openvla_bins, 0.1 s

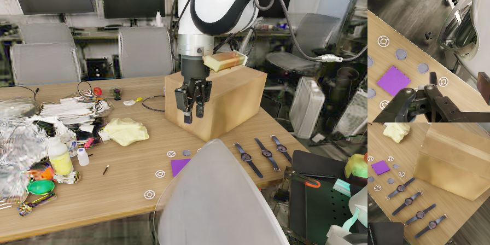R 27 -14 637, -3 92 39, -59 29 -75, 48. Camera 700, 3 -83 -55

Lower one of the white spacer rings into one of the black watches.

123 131 137 129 129 129 152
